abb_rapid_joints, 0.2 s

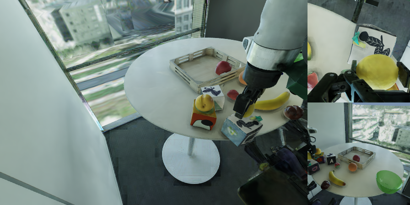R joints 15 -9 12 -161 3 151 9, 340 163 128, 0 -1 -100, -28 96 -1, 64. Camera 156 509 496, 68 -22 -70, -41 -91 -12
MoveAbsJ [14.6,-9.3,12.0,-160.7,3.0,151.2,9.1], vmax, fine, tool0;
g_MoveTo 64.4;

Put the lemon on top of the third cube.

MoveAbsJ [14.6,-7.2,11.8,-161.9,3.5,154.5,8.0], vmax, fine, tool0;
g_MoveTo 24.4;
